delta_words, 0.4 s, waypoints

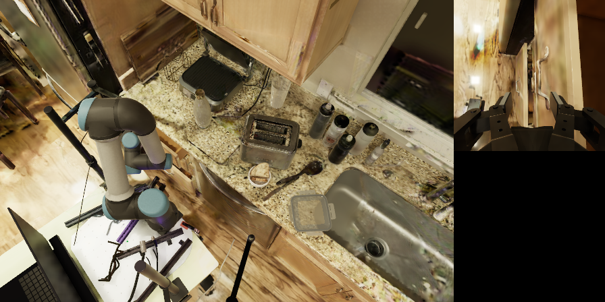R -471 1489 824, -10 89 44, 62 -29 73, 50. Camera 1435, 0 89 46, 100 0 0

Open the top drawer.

R right 43 up 31 near 14 tipnear 5 cw 3 tipright 7
